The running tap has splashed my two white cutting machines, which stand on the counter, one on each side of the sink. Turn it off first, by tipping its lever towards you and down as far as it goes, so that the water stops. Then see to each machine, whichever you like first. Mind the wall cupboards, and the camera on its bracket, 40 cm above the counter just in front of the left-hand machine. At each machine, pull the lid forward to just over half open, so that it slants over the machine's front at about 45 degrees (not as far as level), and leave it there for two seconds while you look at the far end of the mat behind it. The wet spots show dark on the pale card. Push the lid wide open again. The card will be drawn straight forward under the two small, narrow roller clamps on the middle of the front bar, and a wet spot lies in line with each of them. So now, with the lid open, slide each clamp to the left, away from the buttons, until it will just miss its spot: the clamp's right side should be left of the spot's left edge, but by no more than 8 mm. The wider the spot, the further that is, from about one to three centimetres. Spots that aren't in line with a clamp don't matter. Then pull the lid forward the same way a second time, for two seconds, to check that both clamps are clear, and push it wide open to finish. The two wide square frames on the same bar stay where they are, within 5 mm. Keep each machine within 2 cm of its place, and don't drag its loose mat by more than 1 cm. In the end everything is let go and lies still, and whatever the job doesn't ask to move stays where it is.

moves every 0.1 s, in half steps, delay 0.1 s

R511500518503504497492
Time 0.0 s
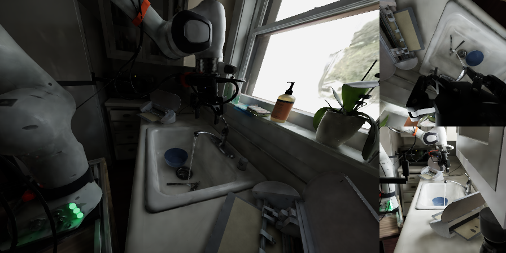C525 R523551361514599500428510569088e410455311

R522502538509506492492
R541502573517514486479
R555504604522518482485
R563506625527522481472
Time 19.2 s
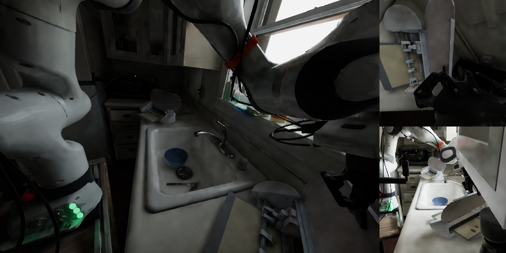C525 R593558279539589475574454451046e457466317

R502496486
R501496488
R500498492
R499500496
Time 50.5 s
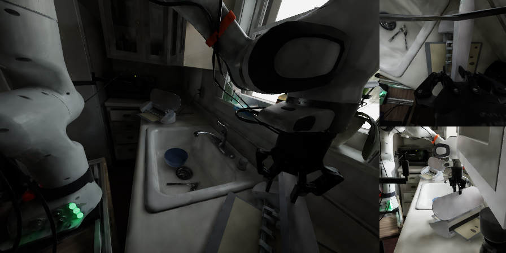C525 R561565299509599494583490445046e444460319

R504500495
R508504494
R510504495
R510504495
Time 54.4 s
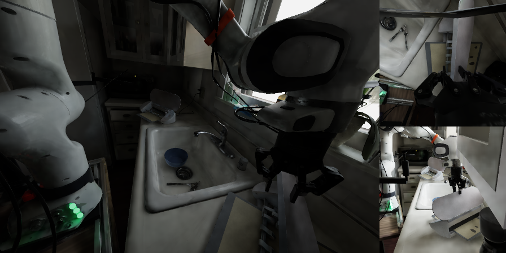C525 R561565299509599494583489445046e444460318

hold
hold
R523502486
R543504473
R566484459495500490500
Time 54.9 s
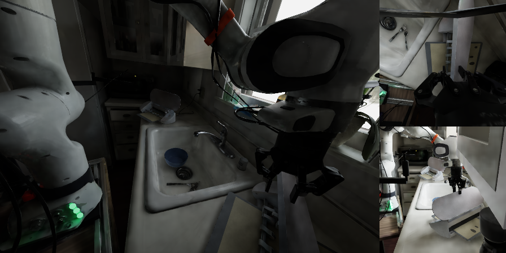C525 R562565298509599494582489444046e444460318

R586466448488498484500
R601456442482496476500
R611454435479496473500
R620464425474496469500
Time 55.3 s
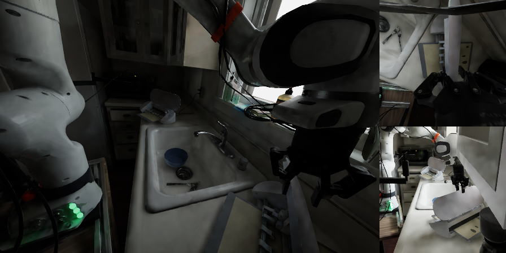C525 R569559294516598492581482444046e446461318

R624476420470496466500
R618492424472496469500
R608504430473498471500
R592514442477498479500
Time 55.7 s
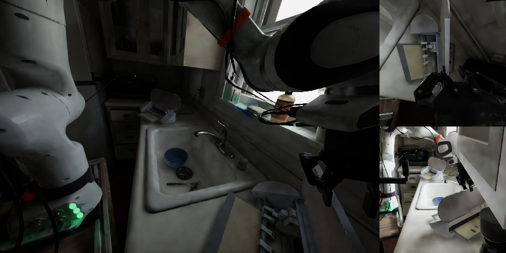C525 R584554284533593482576463447046e450463319

R579516450480500484500
R561514464484500489500
R545508474487500494500
R535504479491498495500
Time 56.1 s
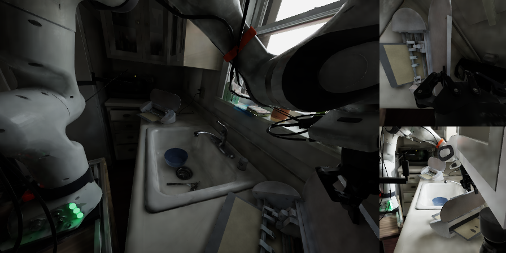C525 R590556280538590478574456449046e455465320

R530502484490498497500
R527502485493498496500
R527500485493498496500
R525502486493498496500
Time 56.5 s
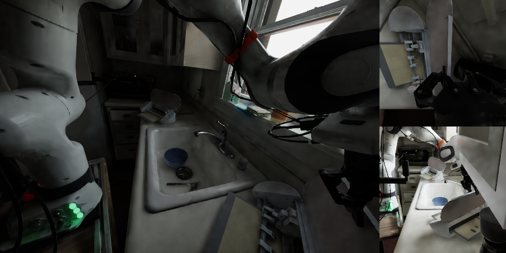C525 R591556279538589476574455450046e456466320

R519500491
R511500497
R504498501
hold
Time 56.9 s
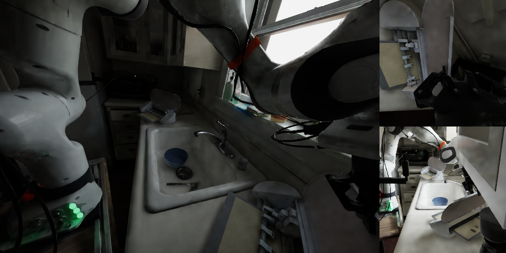C525 R594557277539588474574453452046e458467320

R497498503
R496498505
R494500505
R494500505
R494500505
R493500502
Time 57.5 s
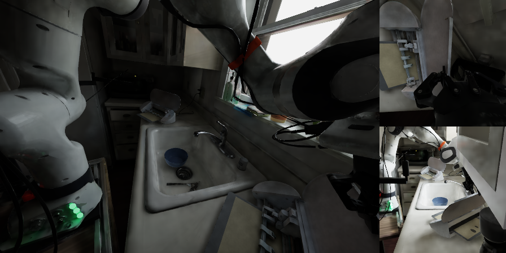C525 R595556277540588474574452452046e459467320

R493500502
R493500502
R488478505
R485458508
R477436514
R468422522
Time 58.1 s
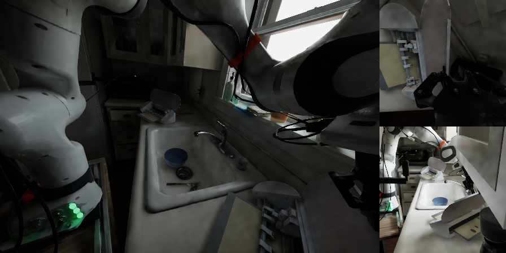C525 R594554277541587474573451452046e457466320

R446430549
R427442572
R412462585
R406478585503502505500
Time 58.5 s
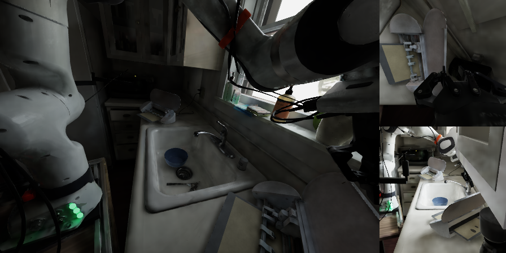C525 R589541285541587473573450453046e448462319

R418490565505502506500
R431496549505502506500
R452502528
R466506515
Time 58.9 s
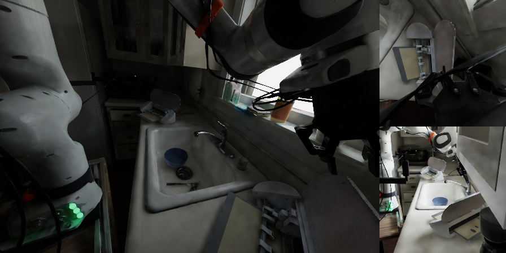C525 R581539293541587474573451452046e439458318

R477510508
R484510506
R486510506
R488508507
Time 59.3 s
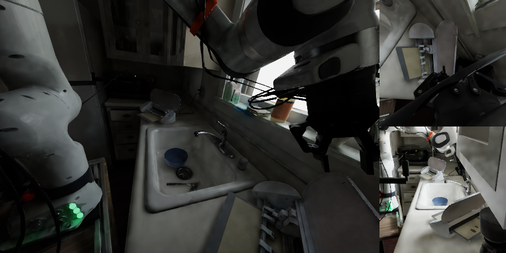C525 R579539294540588474573452451046e437458317

R490506505
R493502502
R496500499
R499500498
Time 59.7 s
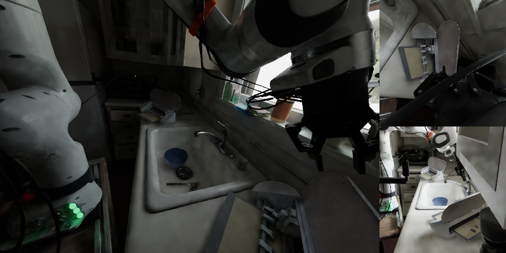C525 R578540295539588474574453451046e436458317

R499500498
hold
hold
hold
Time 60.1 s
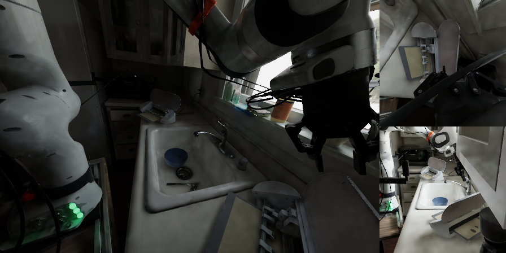C525 R577540294539588474574453451046e436458317

R503500509500496500500e501500502
R508502536500492500500e503500505
R513504575502484501500e503500509
R517506626504472499500e506502516
R517510674506462500500e508502523
R515514719510452501500e509502528
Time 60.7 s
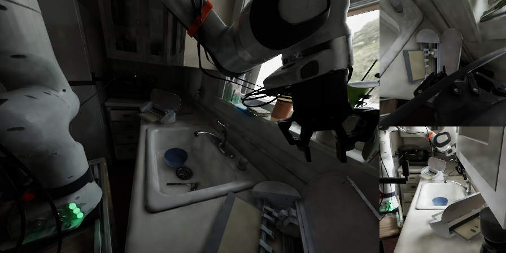C525 R579540309541589478578454458046e436458319

R505516758514444502500e511504534
R491518785516438503500e512504537
R492516704513454500500e512504529
R478520717513452500500e514506531
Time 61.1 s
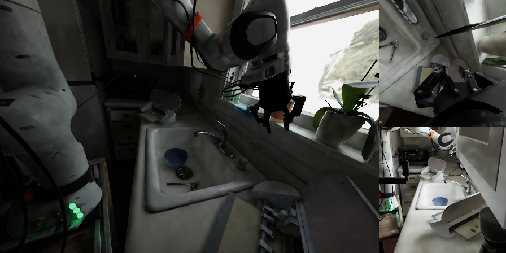C525 R576541348543590495588457478046e436458323

R458522740515444500500e513506533
R427522796518432501500e513508539
R441518729514448502500e514506531
R419518739516446503500e513508533
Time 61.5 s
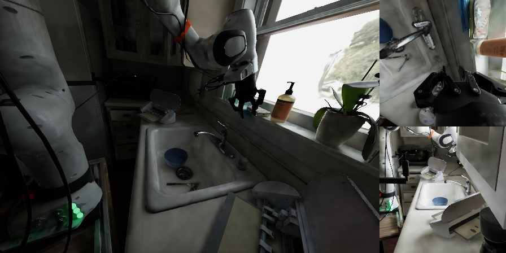C525 R565543386540591513591459501046e435458328

R395516744516442501500e511508533
R358512775520432502500e509508534
R392512702518450501500e511508526
R373508698518450503500e512506524
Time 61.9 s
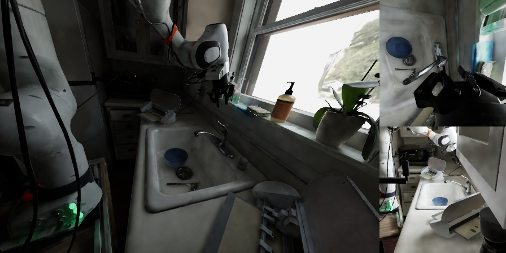C525 R547544419534590528589460522046e434458332

R355504693520446504500e510506522
R317498711524440505500e508506523
R364496658522456504500e511506518
R354490647522456504500e508506515
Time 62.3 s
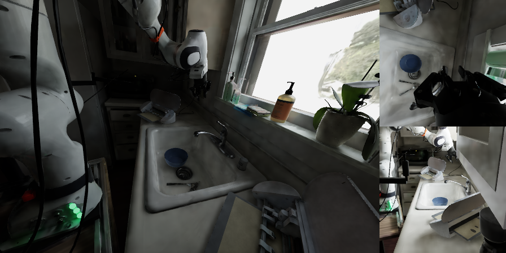C525 R516544453520588543579459546046e432458336

R348484632522456504500e509504513
R326480636523454507500e508504515
R316476629525454507500e506504514
R332472611523460507500e505504510
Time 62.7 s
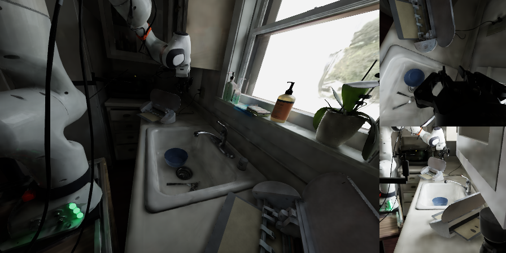C525 R492542470509586551569458559046e430459338

R364472585521466506500e508504509
R405474562519476508500e513504506
R448478543517484507500e516504503
R486482527513492506500e520504502
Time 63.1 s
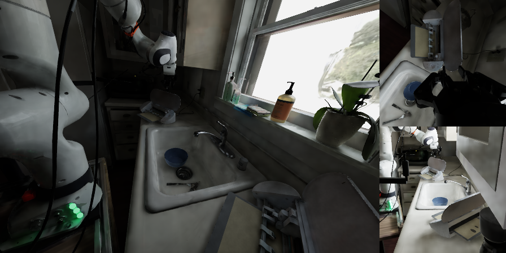C525 R466540482497582556558455568046e428458339

R511486520513498506500
R518486516511500505500
R520486516511500505500
R518484516511500505500
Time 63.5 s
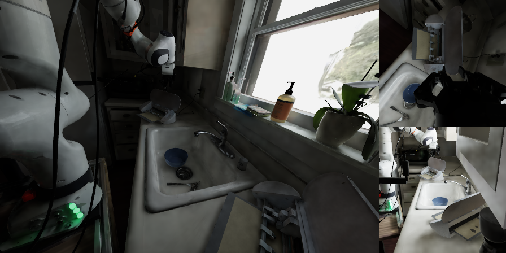C525 R465540482496582557557455569046e428459339

R516484515511500505500
R514486515509500505500
R509488511507500504500
R503492509
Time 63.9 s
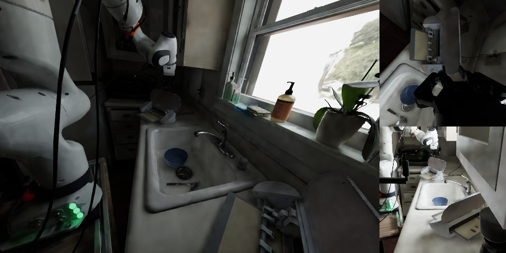C525 R467539484495580560558453567046e430459339

R498494506
R498498501
hold
hold
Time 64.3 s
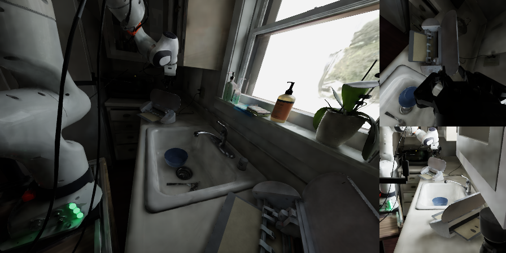C525 R467538485494579561558453566046e431459339

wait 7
Re484498506
Re474498509
Re467498511
R494498498e467498511
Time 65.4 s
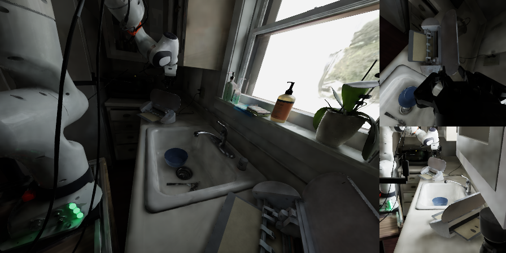C525 R468539485494579561559453566046e429459340

R490496499e471498508
R492496498e477500508
Re483500509
R500508500e488502513
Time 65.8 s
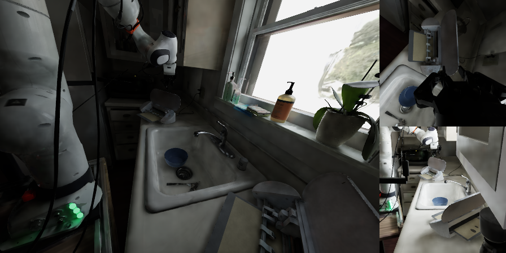C525 R466537484495579561558452566046e425458341

R501512502e489504516
R501512504e486504519
R500508506e482504520
R500506508e474506524
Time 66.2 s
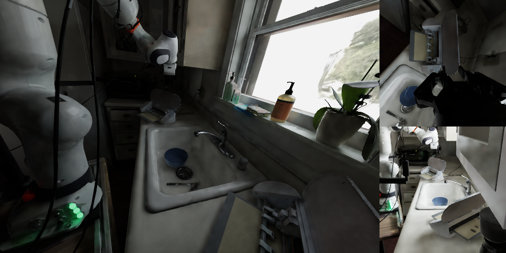C525 R467538483494579561558453567046e424458341

R500504508e464506529
R502502507e451506531
R505498506e427510537
R505494504e404514543
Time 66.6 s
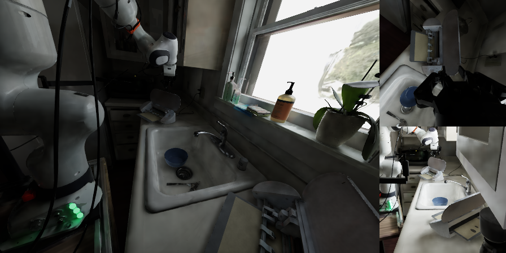C525 R466539484493579560558454567046e421459343

R507486504e385520550
R508478507502502492500e371526554
R510470509503502490500e365534556
R512470508501504488500e368542557
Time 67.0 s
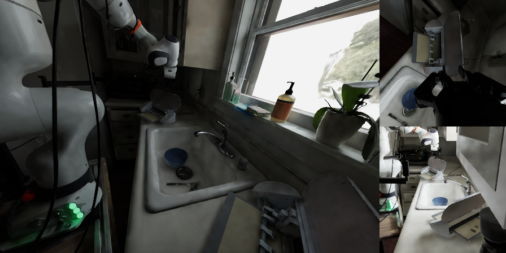C525 R465540484489578561559456567046e410461349

R513484504500504487500e379548558
R518496497497506489500e389554557
R521502492497506491500e398558555
R522502490496506493500e419552547
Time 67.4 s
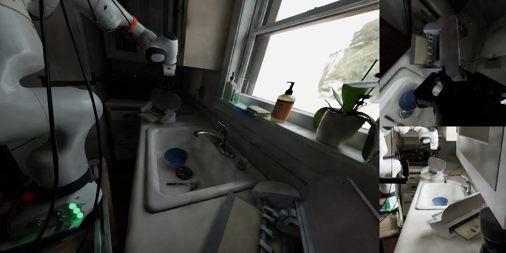C525 R464538485491578562558454567046e396467355

R517500491498504493500
R510500495
hold
R496498499
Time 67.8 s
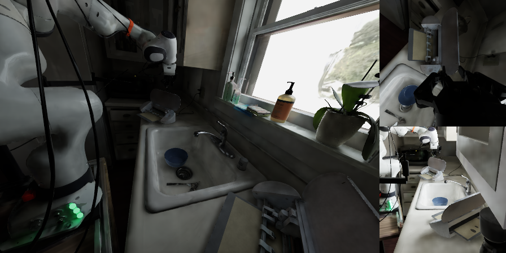C525 R467539485497580560557452567046e388472360

R496496499502498507500
R496496499502498507500
R496498499
R496500501
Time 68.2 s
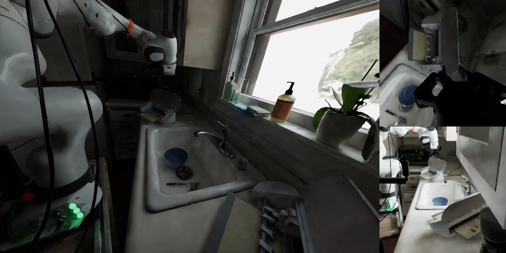C525 R467538484496580560558452567046e387473361

hold
hold
R498504501
R498506501
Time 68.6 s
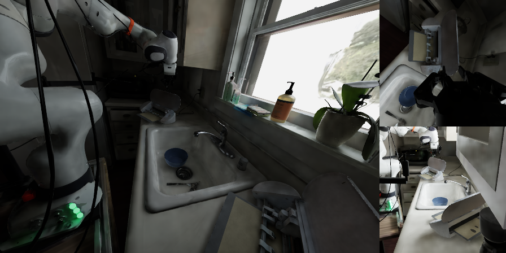C525 R467537484494579561558453566046e388472360

R500506500
R502506499
R504504499
R506502500
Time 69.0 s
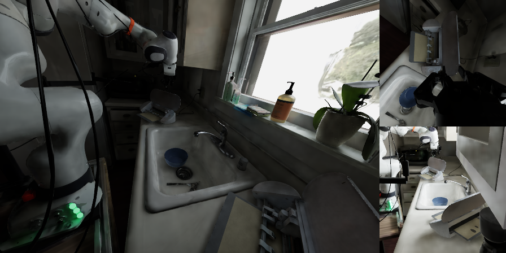C525 R466538484493579561558453567046e389471360

R506500500
R506500500
R504500499
hold
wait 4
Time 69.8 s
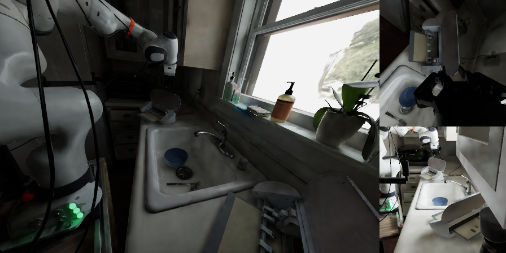C525 R466538484494579561558453567046e389471360

R503506497496502499500e504498499
R512520489494504500500e523486492
R519536478489506503500e554470480
R521544473487508509500e588452463
R514536473490506512500e619438441
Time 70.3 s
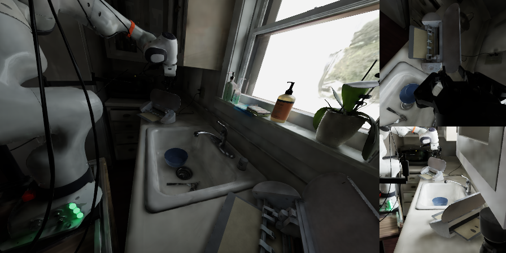C525 R470543482498583556558455568046e393469358

R501510484499500512500e642432421
R485476495509496513500e651432405
R472448504515492513500e647442397
R467436507519492512500e629454403
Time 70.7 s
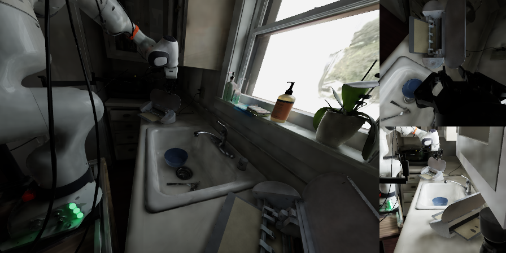C525 R472544481500584555557455569046e407463351

R470444504517494511500e601470419
R476468497511496512500e566482445
R482492490505500512500
R489508488500502508500
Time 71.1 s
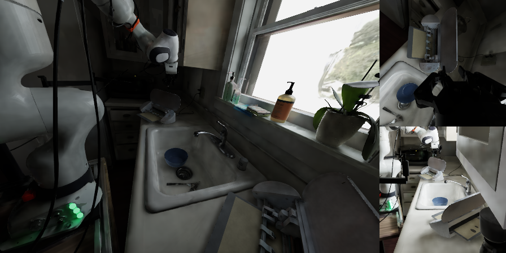C525 R469535483495579562555451567046e418459343

R493516489496504505500
R495520490496504505500
R497520491494504505500
R498516491497504503500
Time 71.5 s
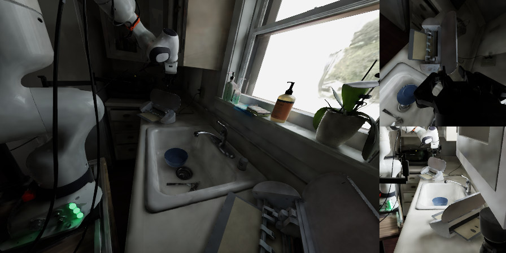C525 R468536482494579562556452567046e420458341

R502510494
R501504496
hold
hold
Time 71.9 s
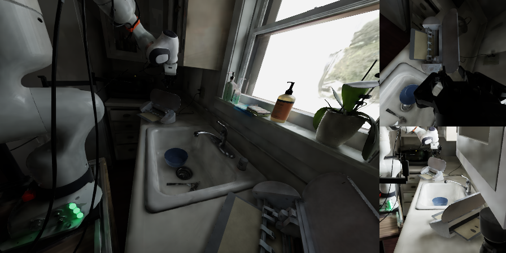C525 R468538482495579561558453567046e420458341

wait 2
Re500500500
R500502500e499500502
Re499500502
R500506500498500501500e501502504
R500508500e501502504
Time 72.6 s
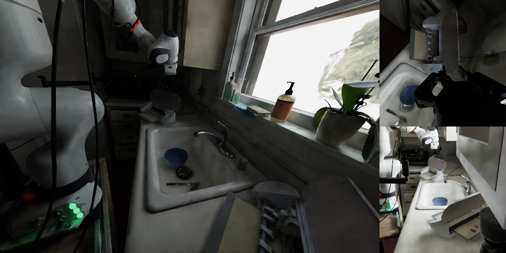C525 R468537482494579561558453567046e421458341

R502510501e503502505
R502510499e503502505
R502512499e505502506
R502512499498500501500e505502506
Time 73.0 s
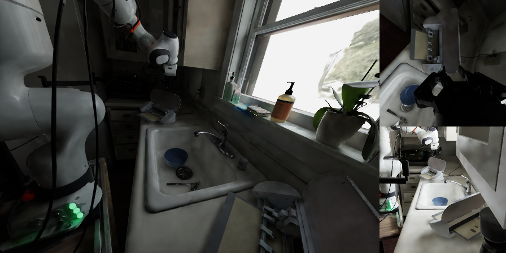C525 R468539482494579560558453567046e421458341

R502514499e507502506
R502516499e507502504
R503516497e509502505
R503516497496500501500e510502503
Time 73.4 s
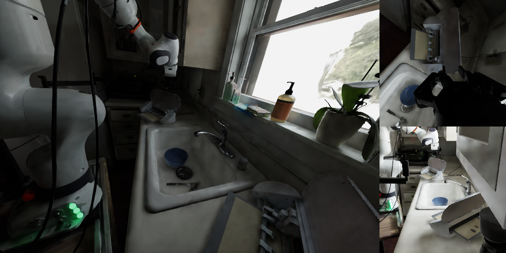C525 R468540482494580560558454567046e422458342

R503516497e510502503
R504516495e512502503
R504516495e512502503
R504516495e512502503
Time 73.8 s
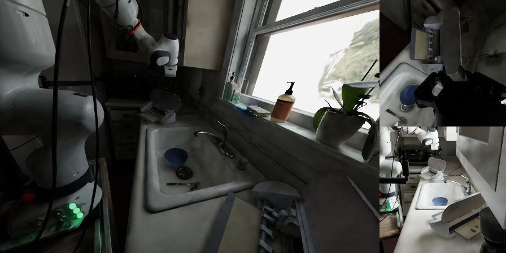C525 R468540482494580560557454568046e423459342

R504518495e512502501
R504518495496502505500e512502501
R504518493496502505500e512502501
R504516493e513502500
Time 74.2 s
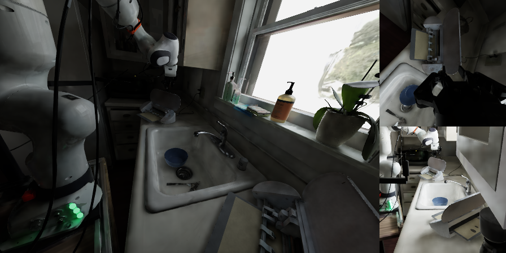C525 R468540482493580560558454568046e424459341

R501510496e513502500
R500504500e511500497
R498498501e511500497
R499494502500500500500e510500495
